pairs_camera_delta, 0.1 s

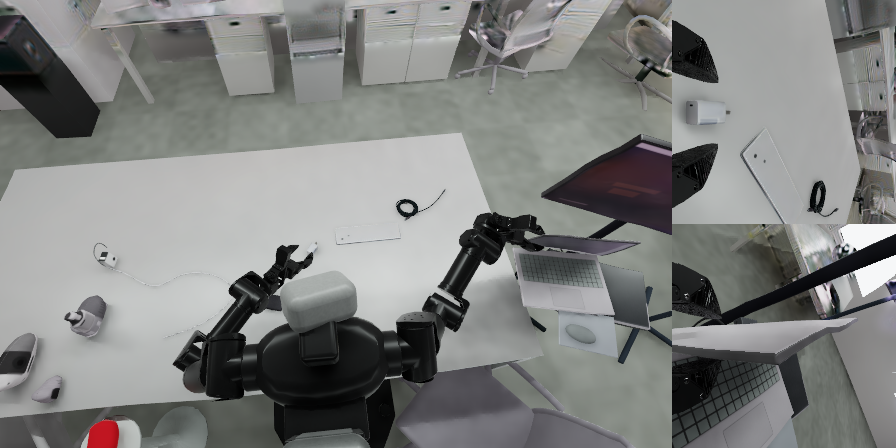R 751 63 1240, 91 28 29, -23 95 -20, 39. L -132 109 1431, 43 -43 79, 87 43 -24, 62. Camera 1415, -2 -48 -88

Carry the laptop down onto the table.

R: position x=-5 y=+0 z=+0 rotation rx=+0.0 ry=+0.0 rz=+0.1 grip=+6 | L: position x=+0 y=+0 z=+0 rotation rx=+0.0 ry=-0.1 rz=+0.0 grip=+1
